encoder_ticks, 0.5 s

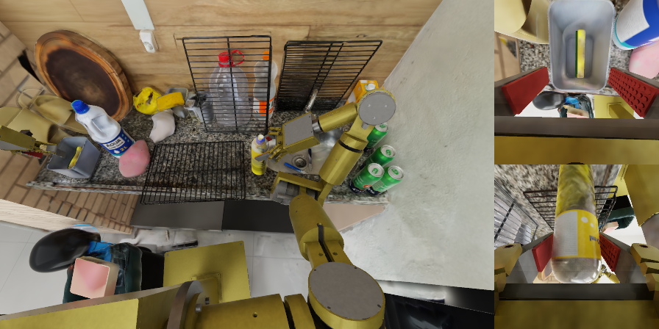R joints -48 82 -67 108 68 -138 -42, 440 -359 349, 14 75 -65, -98 19 1, 57. L joints -145 -71 126 -93 -43 116 -33, 566 407 299, 20 -2 -98, -12 -99 -1, 81. Torso joints 219. Base. Camera 94 -281 916, 46 -5 -88, -14 -99 -2
1505,2985,1283,3280,2826,484,1571,57,395,1237,3484,995,1561,3369,1667,81,219,0,0,2048

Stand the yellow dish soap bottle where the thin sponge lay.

1466,2961,1265,3284,2845,529,1558,51,395,1237,3484,995,1561,3369,1667,83,219,0,0,2048
